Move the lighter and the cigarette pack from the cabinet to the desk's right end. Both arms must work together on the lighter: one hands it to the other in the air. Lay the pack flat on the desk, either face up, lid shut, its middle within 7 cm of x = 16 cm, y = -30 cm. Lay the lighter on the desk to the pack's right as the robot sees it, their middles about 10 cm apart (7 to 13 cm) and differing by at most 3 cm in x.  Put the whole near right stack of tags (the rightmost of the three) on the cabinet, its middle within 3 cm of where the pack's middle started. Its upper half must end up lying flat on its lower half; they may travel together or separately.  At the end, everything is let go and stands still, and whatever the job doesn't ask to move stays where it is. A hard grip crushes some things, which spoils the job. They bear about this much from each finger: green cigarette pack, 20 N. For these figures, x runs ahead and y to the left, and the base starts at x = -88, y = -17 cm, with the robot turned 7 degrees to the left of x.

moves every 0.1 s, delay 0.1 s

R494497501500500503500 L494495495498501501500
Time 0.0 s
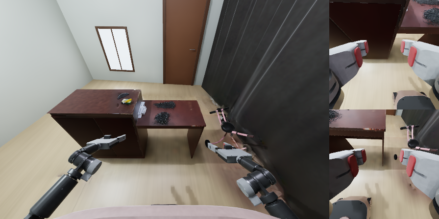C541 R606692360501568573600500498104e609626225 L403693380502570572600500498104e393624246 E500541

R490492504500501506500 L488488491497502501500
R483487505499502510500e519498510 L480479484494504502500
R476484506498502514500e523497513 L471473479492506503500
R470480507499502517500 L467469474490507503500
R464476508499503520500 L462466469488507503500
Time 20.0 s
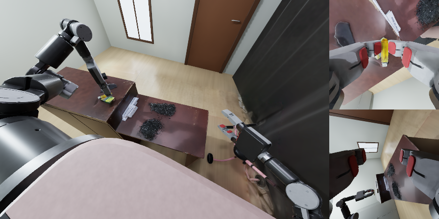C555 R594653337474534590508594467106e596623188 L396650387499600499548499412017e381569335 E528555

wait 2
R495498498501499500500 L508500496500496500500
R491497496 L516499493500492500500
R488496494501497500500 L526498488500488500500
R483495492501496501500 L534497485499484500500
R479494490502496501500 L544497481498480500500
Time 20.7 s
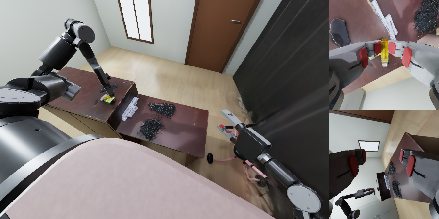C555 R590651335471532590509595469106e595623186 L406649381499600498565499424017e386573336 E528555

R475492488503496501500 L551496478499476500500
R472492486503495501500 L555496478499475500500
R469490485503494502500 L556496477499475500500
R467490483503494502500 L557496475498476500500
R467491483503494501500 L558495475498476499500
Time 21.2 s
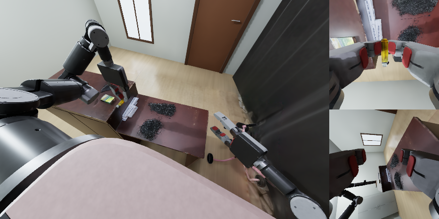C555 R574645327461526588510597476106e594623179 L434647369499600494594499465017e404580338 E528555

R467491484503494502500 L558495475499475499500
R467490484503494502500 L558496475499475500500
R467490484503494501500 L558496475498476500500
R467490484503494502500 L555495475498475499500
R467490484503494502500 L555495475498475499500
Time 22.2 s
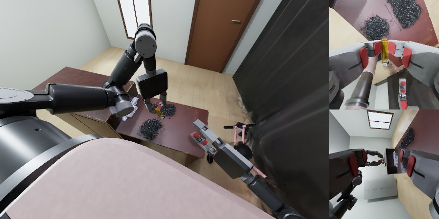C555 R537635310440513579508599489106e593622168 L494643344505600492585500553017e451580328 E528555

R470494502502496501500e500502509 L543501480499491499500
R475498509502498501500e500503513 L535500484500494499500
R478499510 L524500488500496500500
R485500512 L516500492500498500500
R490499509e502502512 L508500497e498493505
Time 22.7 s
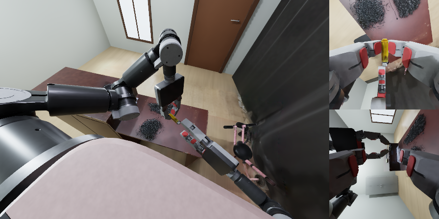C555 R524633313437510577506599492106e591623172 L511643336506599492577500563017e460575323 E528555

R494500506e508501509 Le494495509
R495501502
hold
hold
hold
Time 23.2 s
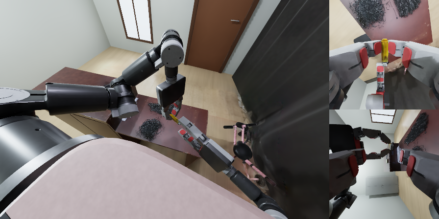C555 R522634314437510577506599492106e593624176 L511643335506599492578500563017e459574324 E528555

R500506506e510500509
R499512512e516500516
R498517516500499499491
R497519520500499499491
R493514521500499500490 Le495496507
R489508520500500500487 Le494495508
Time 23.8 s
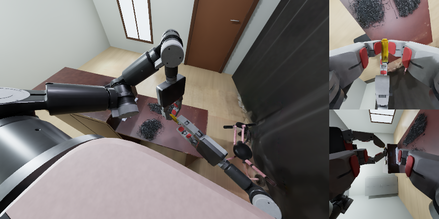C555 R521642323436511576506599492081e598624185 L512643335507599492578500563017e459574324 E528555

R489504516500500500493
R490500513500500500492e504498517
R494500507500500500484e508498511
R497499501501499499488
R500501500500500500507
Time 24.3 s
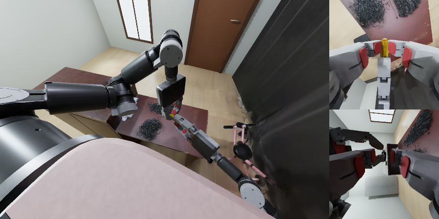C555 R517643329436510576506599492062e599623192 L511643335506599492578500563017e457573326 E528555

R500500501
Le496495506
R499500501 Le495495506
R499500501500500500460
R499500500500500500460e505499502
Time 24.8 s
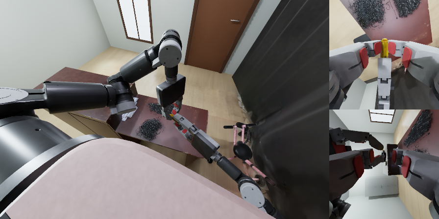C555 R517643329436510576506599492024e599623193 L511643336506599492577500563017e456572327 E528555

R500500501500500500494e505499502 L500500499500500500519
L500500499500500500518
R499500501 L500498500500500500517
L500497500500500500511
L500492500500500500540
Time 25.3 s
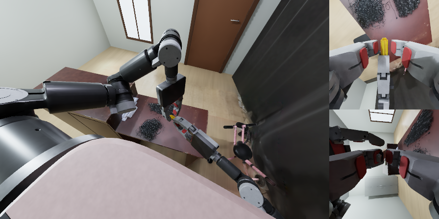C555 R516643329436510576506599492016e600623193 L512643336507599492578500563048e456570328 E528555

L499486501500500500540
L499479502500500500534
L499475502500500500520
L500480501500500500506
L500486501
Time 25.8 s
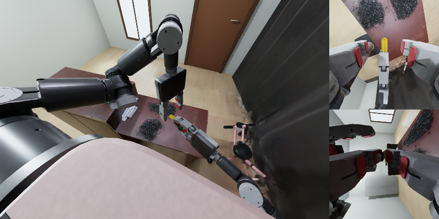C555 R516643329436510576506599492016e600623193 L511633337506600492577500564106e457565328 E528555

L500492501
L500498500
hold
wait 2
R505505502499501499500 L491501504501499501500
R511510503497503498500 L482502508501498501500
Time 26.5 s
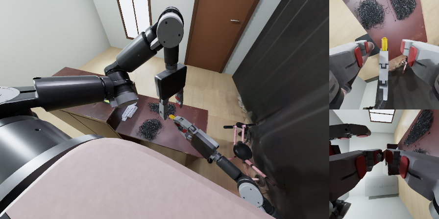C555 R516643330436511576507599491016e597623193 L510631337506600493577500563106e456564329 E528555

R518517505494506498500 L469504513502496503500
R525523508493507497500 L459505517503495504500
R529525510492509496500 L451506521504494505500
R534531511490510495500 L446506524504494505500
R534533512489510496500 L444506524504494505500
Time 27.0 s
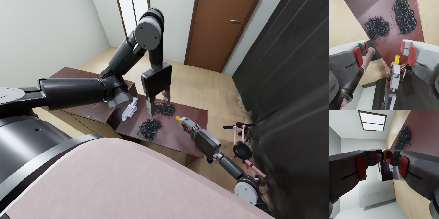C555 R530657334449527582512596475016e584624191 L486633347498600499571502570106e447571333 E528555

R534534512489511495500 L442506524504493505500e474517508
R536531513490511495500 L443507524504493505500e472515507
R535532512489510495500e482493516 L444507524504493506500
R535533512489510495500 L442507524504493506500
R535534512490510495500 L442506524504493506500
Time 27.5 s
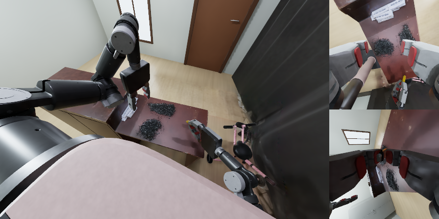C555 R550676341470549582514587453016e571621197 L455636360487599506561503579106e430578338 E528555

R530533511491509496500 L442506523504493506500
R526536508492508496500e501494520 L442506524505494505500e453500507
R515533506496505498500e512500511 L442506524505494505500e450497505
R504533502 L440506524504493507500
R502527497 L441506523504493506500
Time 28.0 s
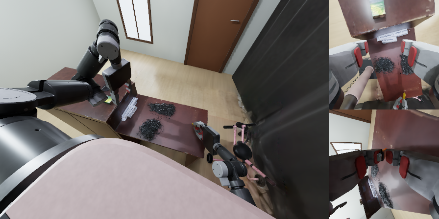C555 R561695345482559579512581442016e569618205 L423640373476596512551502586106e409580340 E528555

R501520496 L440506523504493506500
R500515496 L447505520503494506500
R501511497e510503499 L456504516503495505500
R501505498499500499512e511504498 L470503512502496503500
R501501499499499499512 L480502507501497502500
